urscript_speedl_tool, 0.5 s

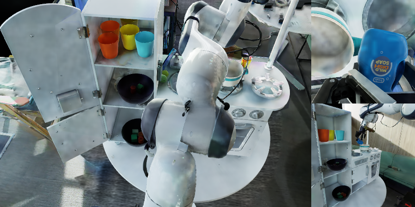R 224 730 910, -11 95 29, -98 -14 10, 68. Camera 1320, 1 75 66, 100 -1 0

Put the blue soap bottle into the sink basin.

speedl(in_tool([0.048, 0.094, 0.038, -0.05, 0.10, 0.42]), a=5)
rq_move(174)
